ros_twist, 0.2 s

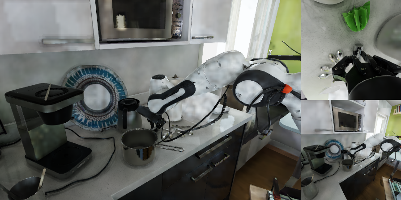R 689 -286 27, 13 -18 -98, 95 -26 18, 33. Camera 325 531 558, 40 -84 -36, -90 -43 0

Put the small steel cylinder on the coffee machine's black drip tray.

twist: {linear: {x: -0.003, y: -0.008, z: 0.013}, angular: {x: -0.04, y: 0.00, z: -0.01}}
gripper: {position: 0.000}
